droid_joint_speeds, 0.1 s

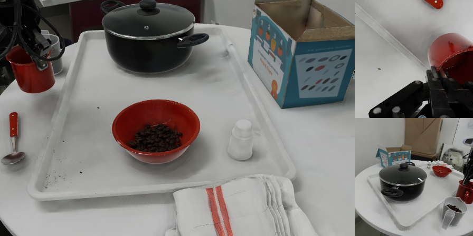R joints -73 24 50 -157 -32 169 -41, 377 -37 103, 4 21 -98, -73 67 12, 5. Camera 621 -675 442, 6 78 -62, 100 -7 0

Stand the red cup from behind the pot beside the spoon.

[0.45, 0.07, -0.52, 0.00, -0.17, 0.21, 0.11, 0.99]
